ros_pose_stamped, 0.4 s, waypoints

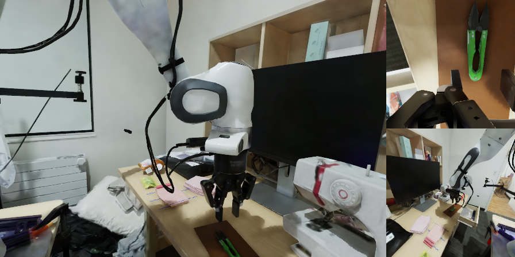R 501 -169 106, 2 1 -100, 98 -18 2, 41. Camera 206 -477 374, 52 84 -15, 85 -52 3
pose: {position: {x: 0.5013, y: -0.1691, z: 0.1063}, orientation: {x: 0.767, y: 0.642, z: 0.011, w: 0.006}}
gripper: {position: 0.0410}

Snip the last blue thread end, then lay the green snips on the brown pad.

pose: {position: {x: 0.4904, y: -0.1683, z: 0.1052}, orientation: {x: 0.769, y: 0.639, z: -0.002, w: -0.002}}
gripper: {position: 0.0402}
